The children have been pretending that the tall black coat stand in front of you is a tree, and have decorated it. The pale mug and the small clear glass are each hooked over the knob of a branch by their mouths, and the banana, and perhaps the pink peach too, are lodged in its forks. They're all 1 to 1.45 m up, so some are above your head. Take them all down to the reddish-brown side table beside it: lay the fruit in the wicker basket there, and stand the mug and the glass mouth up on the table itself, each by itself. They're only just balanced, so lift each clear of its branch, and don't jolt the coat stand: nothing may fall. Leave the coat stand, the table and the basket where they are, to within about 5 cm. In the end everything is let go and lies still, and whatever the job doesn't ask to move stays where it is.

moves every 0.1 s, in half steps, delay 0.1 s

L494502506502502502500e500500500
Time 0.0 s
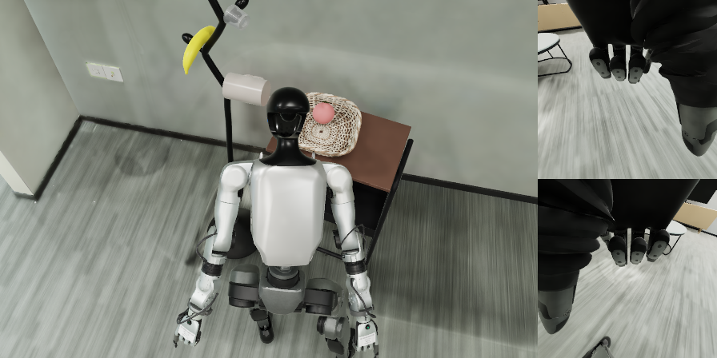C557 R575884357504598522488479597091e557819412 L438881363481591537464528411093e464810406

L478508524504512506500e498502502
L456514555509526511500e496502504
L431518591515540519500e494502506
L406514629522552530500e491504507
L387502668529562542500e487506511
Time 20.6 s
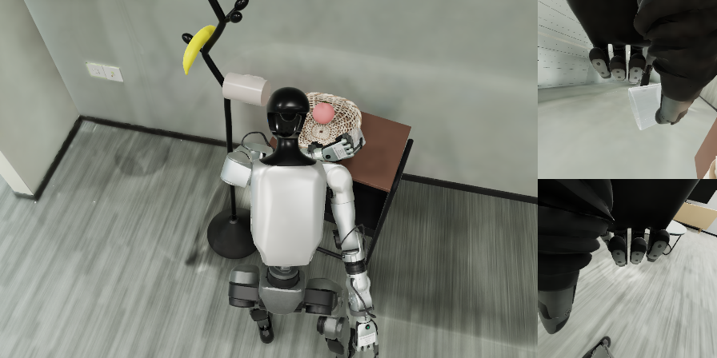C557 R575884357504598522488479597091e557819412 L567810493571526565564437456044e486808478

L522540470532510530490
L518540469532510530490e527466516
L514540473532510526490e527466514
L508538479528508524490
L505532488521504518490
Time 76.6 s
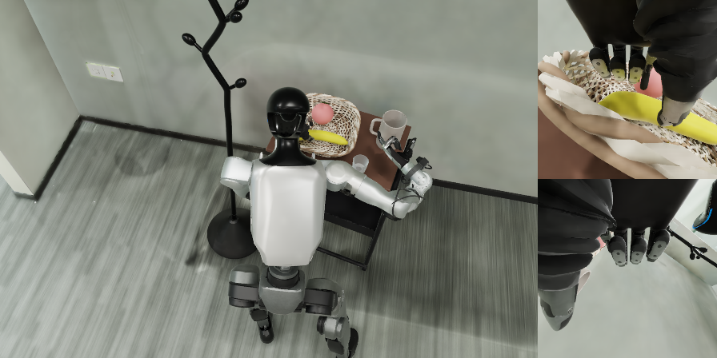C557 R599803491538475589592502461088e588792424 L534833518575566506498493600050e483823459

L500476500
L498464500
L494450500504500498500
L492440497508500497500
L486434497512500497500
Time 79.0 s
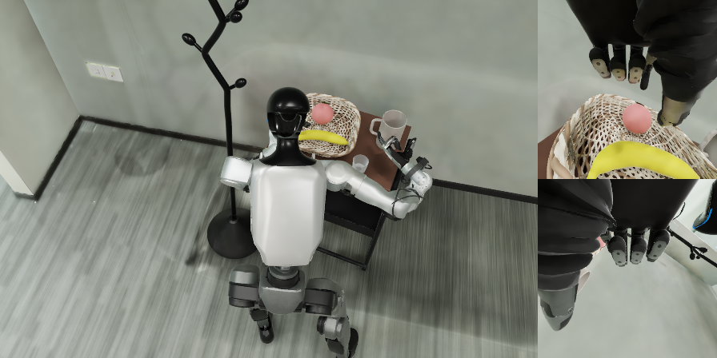C557 R599803491538475589592502461088e588792424 L530811517577562515498479598050e481820464

done
